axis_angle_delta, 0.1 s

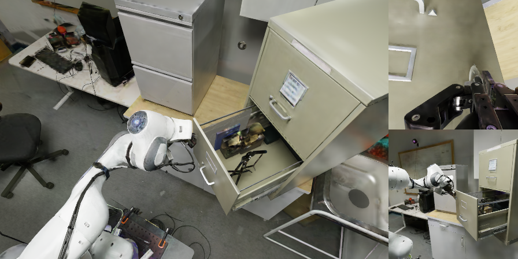R 516 -111 364, 56 -21 -80, 41 91 4, 0. Camera 97 -348 1117, 50 28 -82, 49 -87 0

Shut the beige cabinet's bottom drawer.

position: 7.3 -5.6 -0.4; rotation: -0.79 -0.51 -0.34 5.8
